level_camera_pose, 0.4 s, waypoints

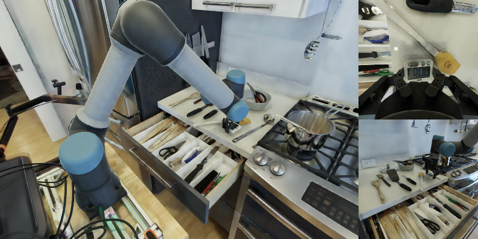R 251 605 779, 10 99 10, 71 -14 69, 77. Camera 632, -2 58 82, 100 3 0
R563651445510599510571486569077

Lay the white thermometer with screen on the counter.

R563653445509599510572486569066
